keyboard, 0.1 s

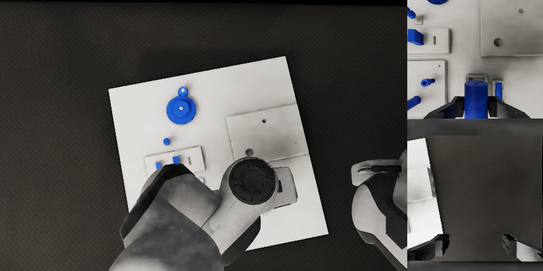R 355 985 136, 0 100 0, 100 0 0, 75. L 70 1068 104, 0 100 0, 98 0 19, 32. Camera 1121, 0 98 21, 100 0 0

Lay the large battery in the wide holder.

R> s1 z3 L> f1 x8
